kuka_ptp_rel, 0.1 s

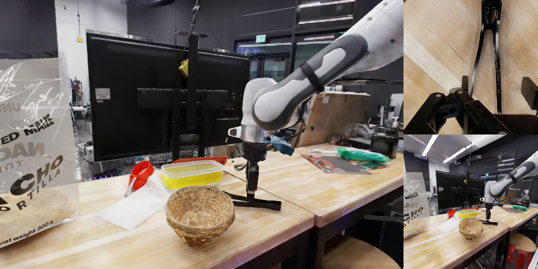R joints 14 -17 -3 -149 0 132 -33, 410 84 45, 0 1 -100, -70 71 1, 66. Camera -32 604 345, 79 -58 -18, -59 -81 4

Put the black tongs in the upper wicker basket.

PTP_REL {A1 -0.02, A2 0.19, A3 0.01, A4 -0.12, A5 0.01, A6 0.30, A7 -0.01}
GRIP(65.9)
